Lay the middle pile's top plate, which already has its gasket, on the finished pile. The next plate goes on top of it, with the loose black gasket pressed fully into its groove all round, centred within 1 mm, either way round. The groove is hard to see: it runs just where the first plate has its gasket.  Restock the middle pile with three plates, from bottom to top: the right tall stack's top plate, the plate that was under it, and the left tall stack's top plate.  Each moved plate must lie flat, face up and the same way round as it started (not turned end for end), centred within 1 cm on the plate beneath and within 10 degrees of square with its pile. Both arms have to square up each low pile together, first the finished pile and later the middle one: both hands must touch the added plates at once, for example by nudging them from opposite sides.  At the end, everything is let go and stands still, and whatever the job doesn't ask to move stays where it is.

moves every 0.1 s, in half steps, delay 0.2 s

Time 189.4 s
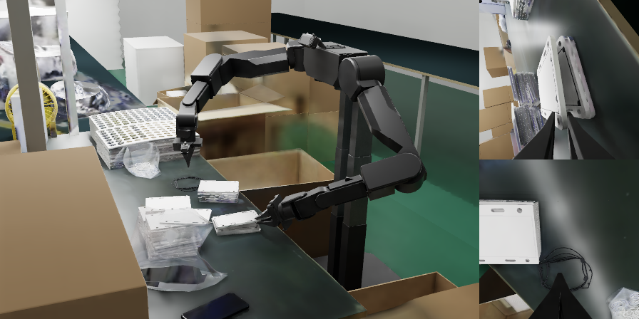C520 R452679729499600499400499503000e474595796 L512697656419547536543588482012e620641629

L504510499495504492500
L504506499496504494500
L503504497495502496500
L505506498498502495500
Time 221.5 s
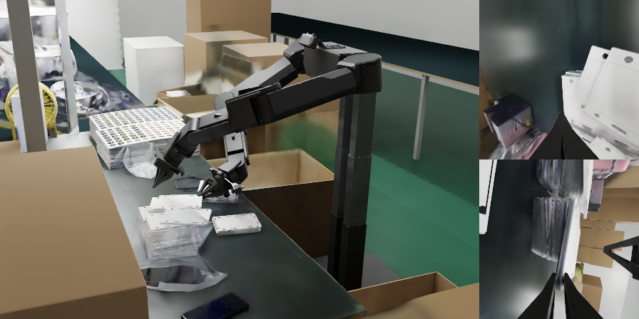C520 R464687679426530440476405481009e486628770 L429671663442580486578560519000e520592653

R499502502500500500495
R499502502500500500505
hold
hold
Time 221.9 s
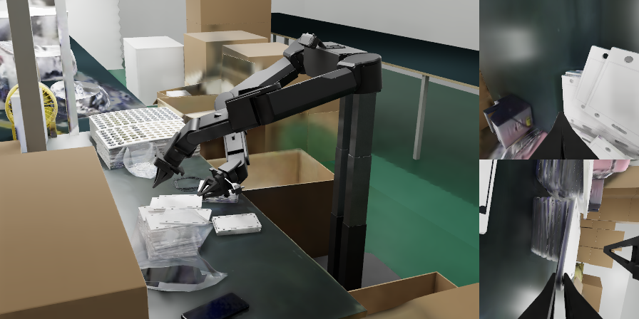C520 R464687679426530440476405481009e486628770 L429671663442580486578560519000e520592653

hold
R500492500
R498482499
R498458495
R491434495
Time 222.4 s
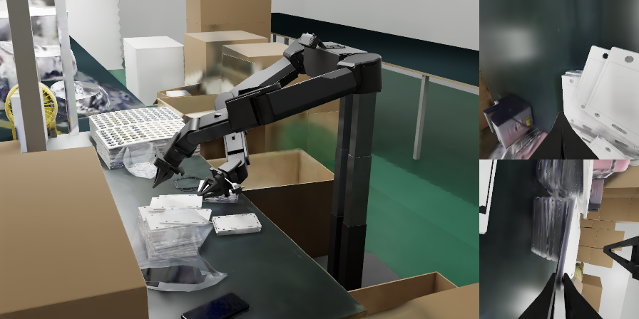C520 R465686679426531440476405481009e486627770 L429671663442580486578560519000e520592653

R489418502
R491416512
R512446538498502499505
R528470557
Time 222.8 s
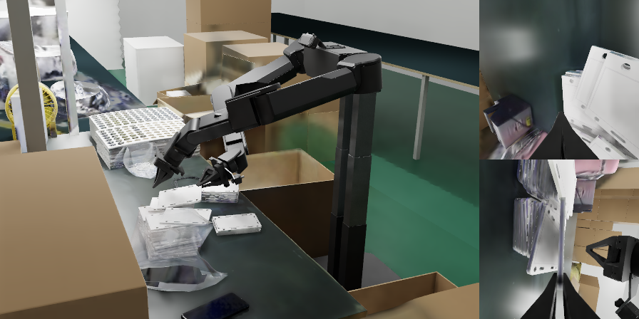C520 R464675679426531440477405480006e483621772 L429671663442580486578560519000e520592653

R535490557e492506559
R536498560e496512558
R538504565499502496500
R541506570
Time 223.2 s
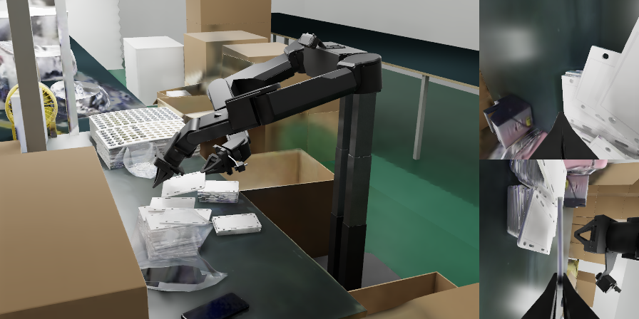C520 R468669688425529441478404481005e480617781 L429671663442580486578560519000e520592653

R529502542
R531510545499500496500
R535510555
R541518574501502496500
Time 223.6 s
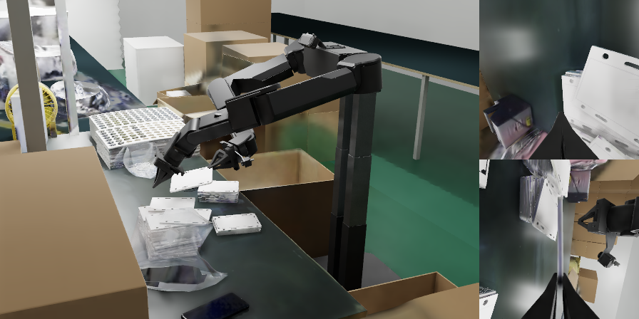C520 R473668698424529441477404482005e479619790 L429671663442580486578560519000e520592653

R528516553
R531512545e513526547
R533508555498502499500e517530559
R536520577500506494500
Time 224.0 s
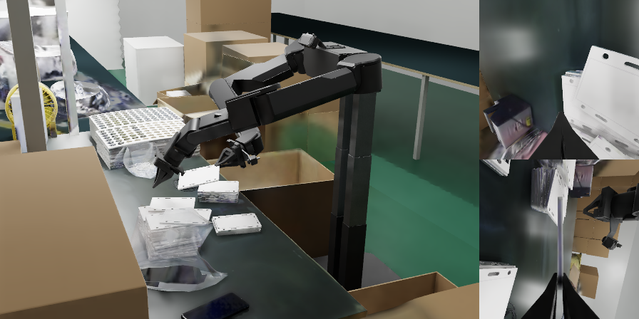C520 R479670709424529442477404481005e480621797 L429671663442580486578560519000e520592653

R523512549
R527508544
R529508549e523526553
R531518560501504496500e528530563
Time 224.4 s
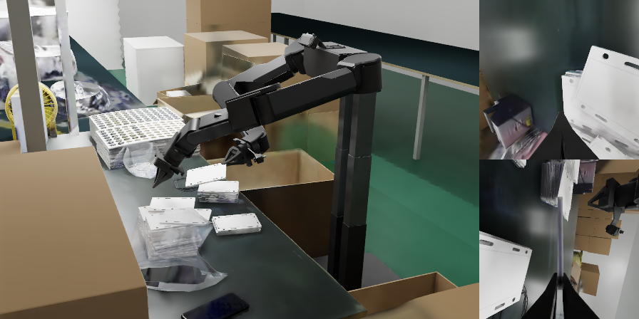C520 R484672719423529443477404482005e483626807 L429671663442580486578560519000e520592653

R527518554500506494500
R513500522
R507502517
R508512520e518518528
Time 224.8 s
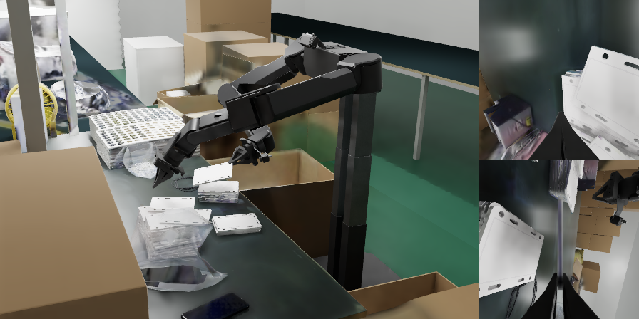C520 R490675728423531444475405482005e487630815 L429671663442580486578560519000e520592653

R508516524e522520533
R508516524
R503506516
R500504511
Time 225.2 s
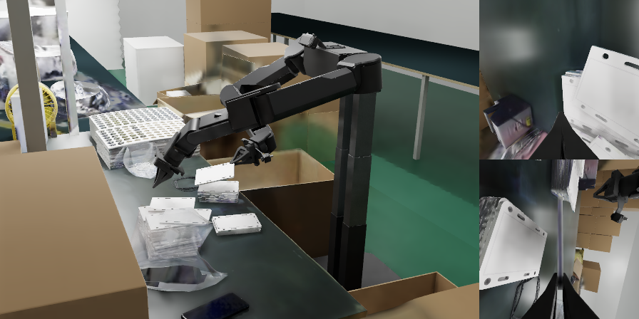C520 R491677731423531444475405482005e489632819 L429671663442580486578560519000e520592653

R498510510
R499516508e517518517
R499516508e519520518
R493514514502506501500
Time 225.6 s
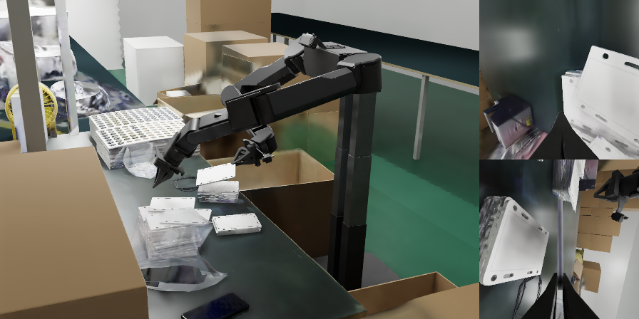C520 R492678731424530443475405483005e490633820 L429671663442580486578560519000e520592653

R488506509
R489502507
R491502507
R492502505
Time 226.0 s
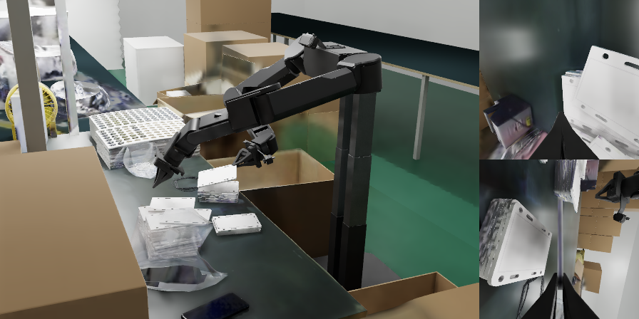C520 R493679731424530443475405483005e492636821 L429671663442580486578560519000e520592653

R492504505
R494504506
R496502505
hold
hold
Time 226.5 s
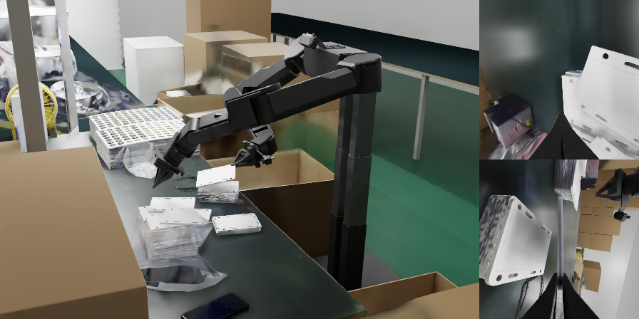C520 R492679732423530444475405483005e492636822 L429671663442580486578560519000e520592653

hold
R503508503 L512500491501504503514
R506514506 L523500483502510507507
R511526510503500497508 L546500461500516511508
R513534511 L559500447502518513500
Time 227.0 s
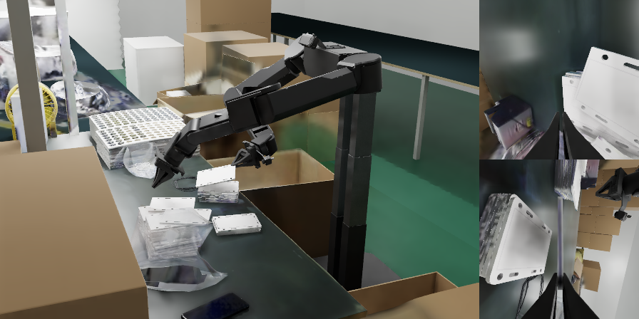C520 R492680732423530444476405483005e493636822 L429671663440579488577561517006e522592651

R512530509e517520511 L555504458503516510500
R511532506504500495514e517518511 L558508468503518510511
R510534508505500491500 L558506474502524513511
R506528506505500493496 L561512473503520510506
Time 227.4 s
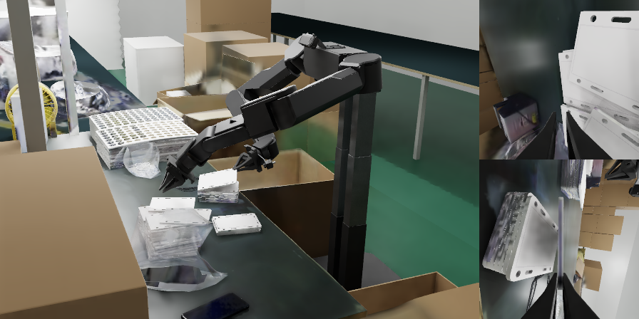C520 R494685734423531445474405482008e495639823 L437669653431572495572569510013e532590638

R502524505503500497491 L565514455503516510510
R505526504503500497500 L565512462502520511510
R506524502 L565522466504516508505
R507518498 L567524462504516508508e566522458
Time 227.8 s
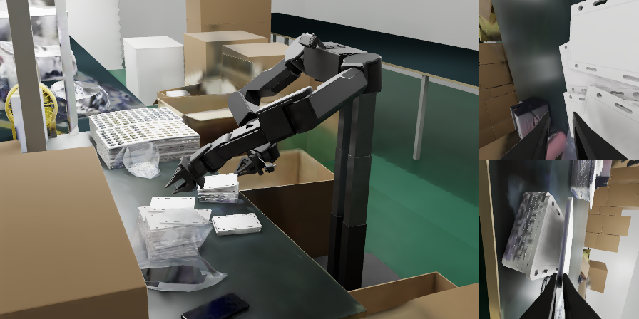C520 R495689735424535446471406480007e497641824 L445667646422563507563578501028e543590628

R508512496501498496500 L568520465502520511508e567524460
R508510495 L562514463507514509500
R506506494 L558508457503516510500
R506504494 L557506461501520515500
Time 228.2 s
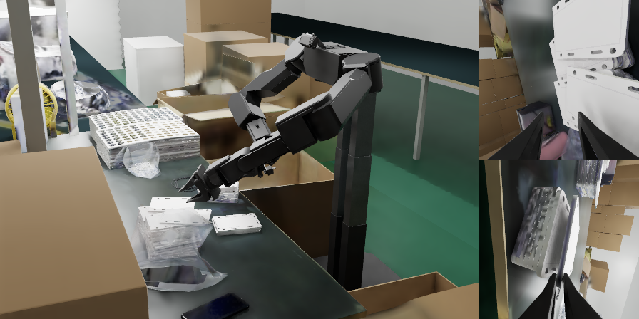C520 R494692736424536447471407479008e497641824 L457669638419556519556583494037e554593620

R506504494 L559516455503512510500
R506504494 L563522442502510507500
R505502493 L561512443500516513500
R505502493e506508500 L554514443498512510500
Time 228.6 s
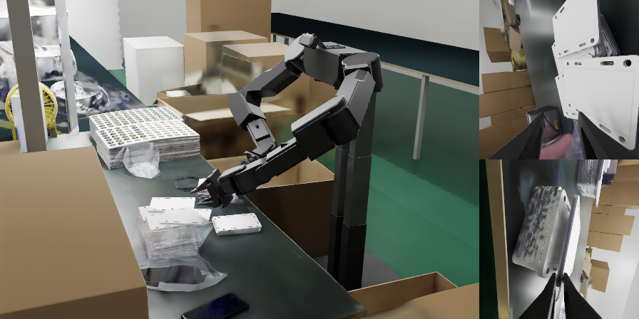C520 R494692736424536447470407479008e497641824 L466667633417545533544589489037e564594616

R505500493e506508502 L550518444500508506500
R503500497 L542512455500508506500
R499496497 L535512462498506506500
R497496497 L529508466498504506500e523520495
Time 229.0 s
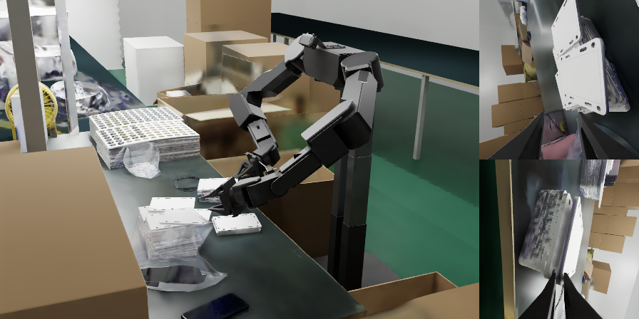C520 R496694736425538446469407478008e498642824 L475668625418538544535593486037e569597614

R496496499 L525508471499502504500e521518495
R498496499 L522508474501500503500
L516510480501504504500
L511514483500506506500
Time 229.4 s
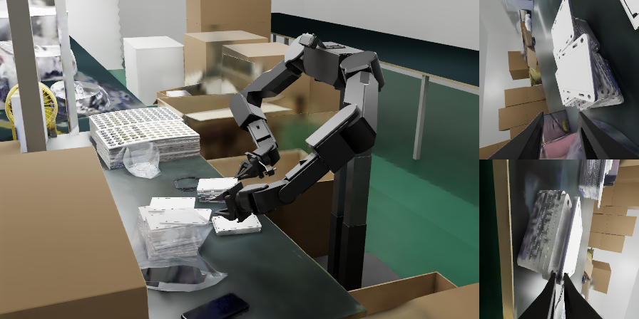C520 R495693736424537446469407479008e498642824 L479668621419534548530594484037e572600614

L500518489
L488516504
L482508519
L488508515
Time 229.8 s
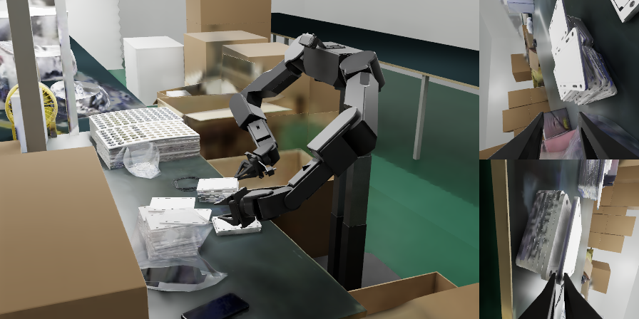C520 R495693736424537446470407479008e498642824 L482670617419532549527595482037e572602614

L495506507
L499506504
L498506506
L498506506
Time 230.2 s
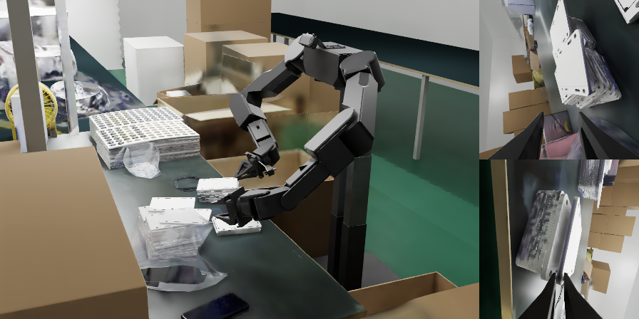C520 R495693735424537446470407479008e498642824 L480670619419532550527595482037e571603614

L498506506
L498506506
L498504506
hold
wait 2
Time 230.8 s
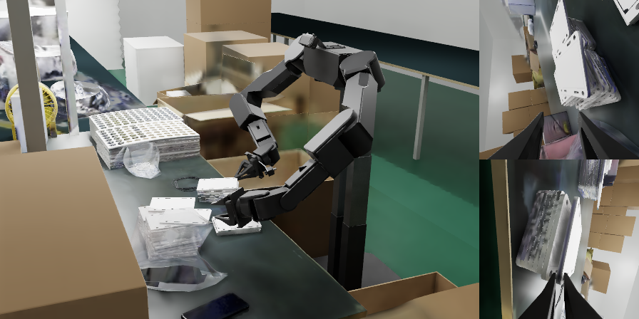C520 R495693736424537446470407479008e498642824 L480671619420532550527595483037e570603615

hold
R500498500
R504494501500500500505
R505490504500500500505
R518488509500500500505
R526488518
R530486523501500498515
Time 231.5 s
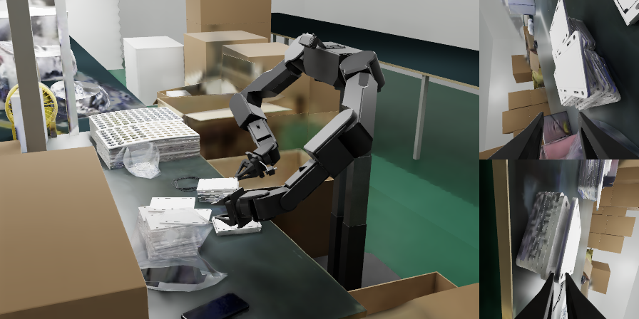C520 R496692735424537446470407479013e498642824 L480671619420532550527595483037e570604615

R529482525501500498515
R510472495499498497519
R493468468499498497513e495498492
R459460426497498503507e483502460
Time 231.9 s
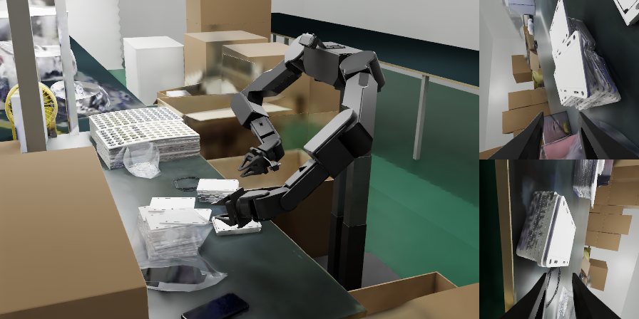C520 R500689738424536446470407479030e499642826 L480671619420532550527595483037e570604615

R438452388492500504500
R429454372491498507500
R420462380493500508500
R420472391497502508500
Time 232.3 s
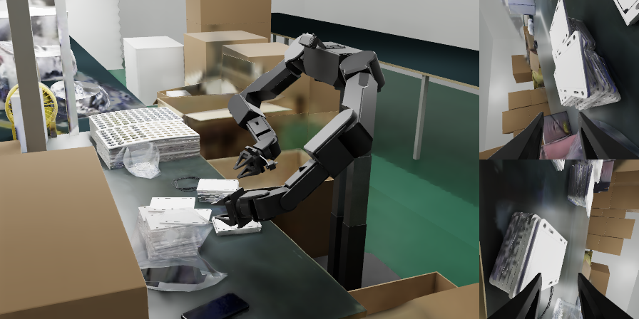C520 R494683724425537445470407479039e496642818 L480671619420532550527595483037e570604615

R422470387497502508500e481494410
R421470384498502506500e486492408
R419472388498504506500
R422478408499504508500
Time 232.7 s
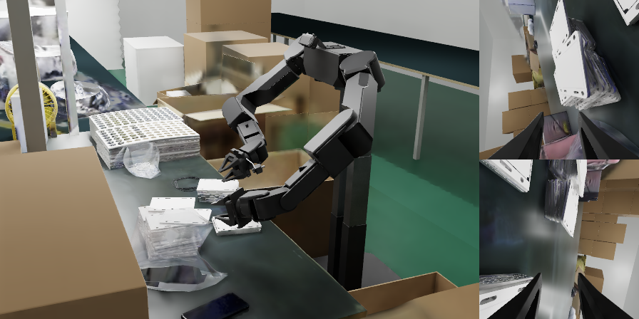C520 R481678701425534443473406481039e491641800 L480671619420532550527595483037e570604615

R427488425499504504500
R447504460
R461506479501504503500
R480502491
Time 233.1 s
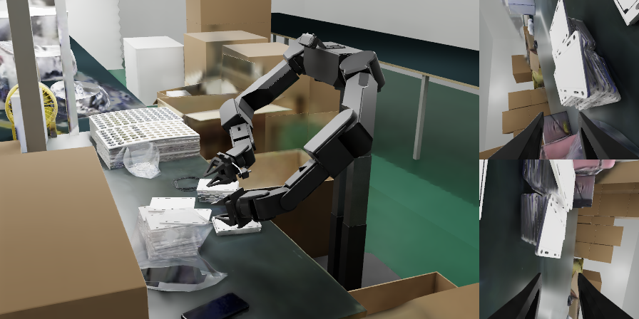C520 R469675684424531442474405482039e489639786 L480671619420532550527595483037e570604615

R488494493
R495490492
R497490490
R497490490
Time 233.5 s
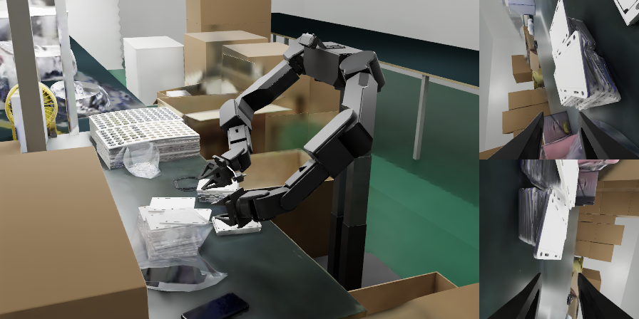C520 R466677683424532444475405481039e490639784 L480671619420532550527595483037e570604615

R495490490
R496492494
R496496499
hold
hold
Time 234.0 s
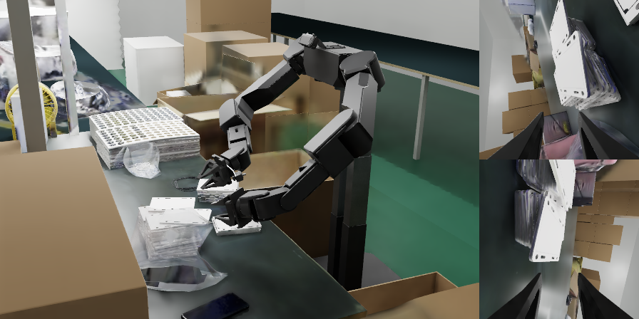C520 R466676682424531443475405482039e489638783 L480671619420532550527595483037e570604615

R498510499 L497510501
R496522499 L495522502
R499546497 L489544507
R501560498 L487556508500502500500
R506558502 L490542503
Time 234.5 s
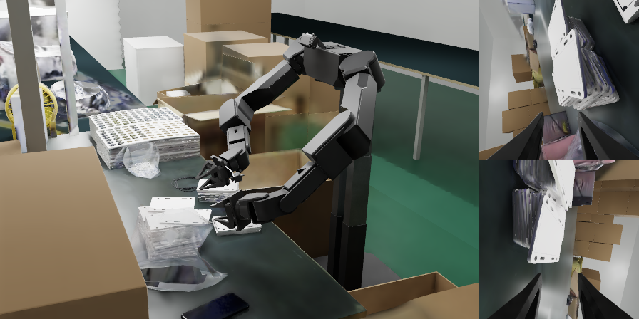C520 R464676681423529443476404483039e490638783 L479674620419531550527595483037e569606616

R507550505504498499500 L494530498
R503542499 L495522492
R499538497 L490522498
R499532496 L483516511
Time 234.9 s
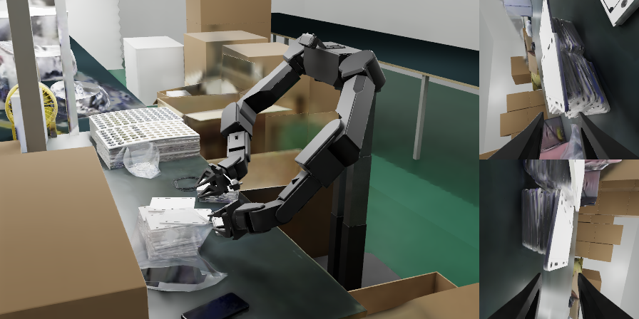C520 R462684681423529443476404484039e492641781 L477681621420531551526595483037e564613619

R495518492 L479502512
R493514489 L481498506
R495510492 L486496503
R496510494 L486494503
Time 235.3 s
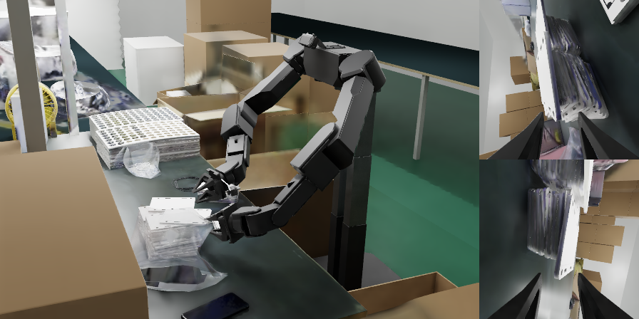C520 R461687679424530442476404483039e493642778 L474685623420531551526595483037e561616622

R494508494 L486494503
R490506492 L483494505
R493500495 L488494504
R492498497 L489492502
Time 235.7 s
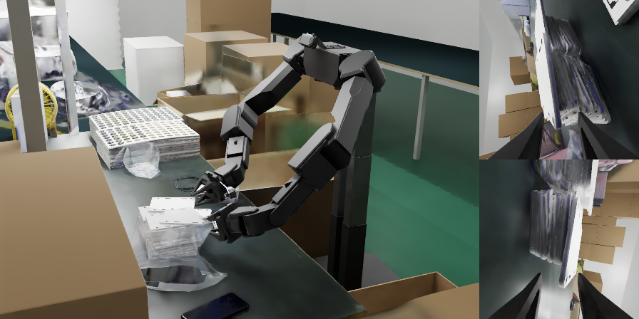C520 R460689678424530442476405482039e494642776 L472685625420532551527595483037e559616623

R493498495 L487492500
R495498496 L489490500
R497498497 L492490499
L494490498
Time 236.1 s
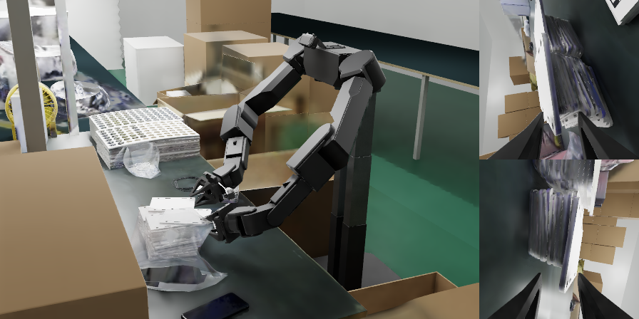C520 R459690677424530443476405482039e494642775 L471686626420532551527595483037e558617623

L494490498
L494488498
L494490498
L498494499
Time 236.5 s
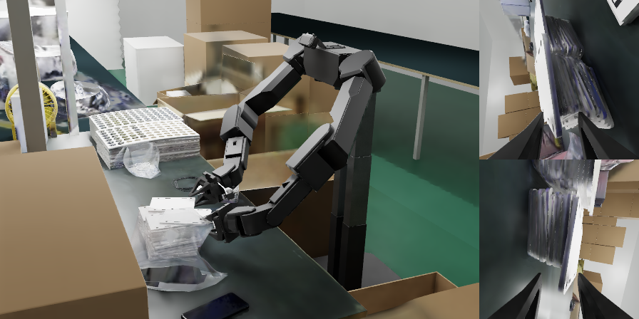C520 R458690677424530443476405482039e494642775 L471686626420532551527595483037e558617624

hold
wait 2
R500498500500500500495 L501500496500500500495
R500500500500500500495 L501500498500500500495
R501498498500500500490 L501500498500500500490
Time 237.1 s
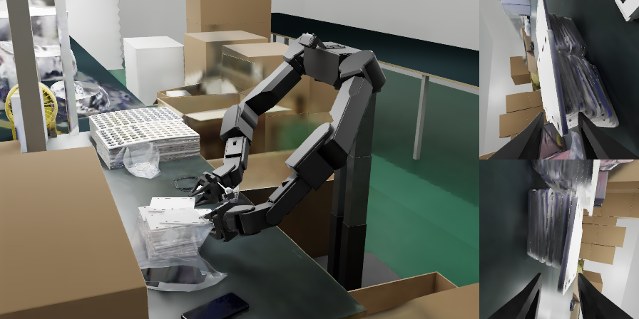C520 R458689677424530443476405482038e494642775 L470685626420531551526595483037e558616624

R503500499500500500490 L501500498500500500490
R503500499500500500490 L501500498500500500490
R500500500500500500490 L501500498500500500490
R500500500500500500490 L501500498500500500490
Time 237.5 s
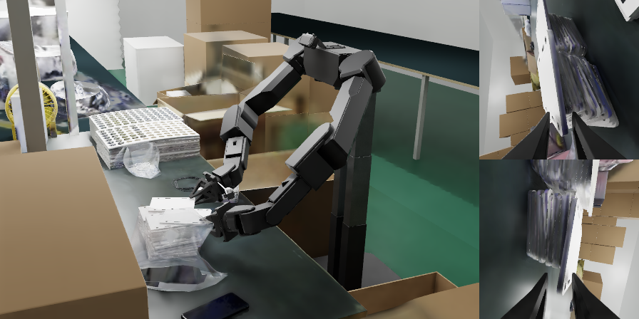C520 R458689677424530443476405482024e494642775 L470685626420531551526595483023e558616624

R500500500502500501491 L501500498500500500492
R500500500500500500493 L501500498500500500494
R503500499500500500494 L501502498500500500494
R504504501503500499495 L501502498500500500495
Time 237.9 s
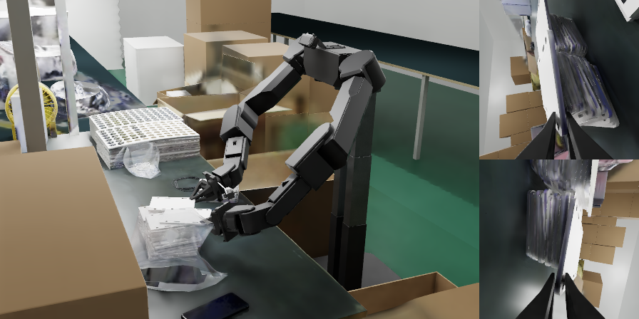C520 R458689676424530442476405482011e494642775 L470684626420531551526595483011e558616624

R502502501501500498495 L501504498501500498495
R501504503501500498495 L501504498499500497505
R501504503500500500505 L501504498
R501504503 L502504501
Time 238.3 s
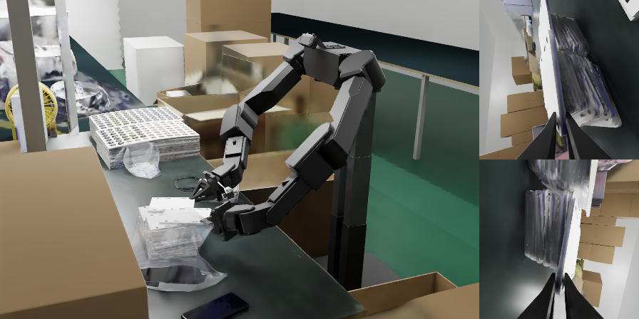C520 R458689676424530443476405482010e494642775 L470684625420530552525595484010e558616624

hold
hold
R499490502 L500494500
R497480501 L499484502
R497458497 L497462508
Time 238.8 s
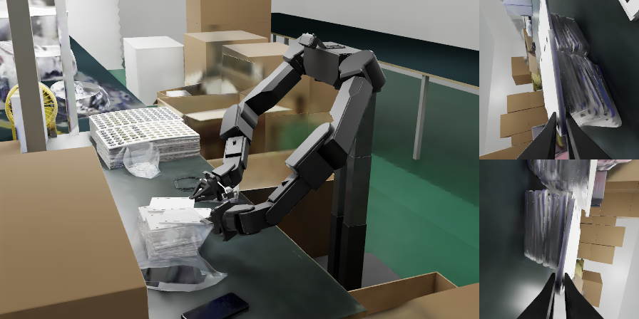C520 R458688676424530443476405482010e493641775 L470684625420531551526595483010e558615623

R489432496 L501442509
R491416507 L500420511
R496412518 L500414513503504503505
R516444544497500501505 L504434512503504503505
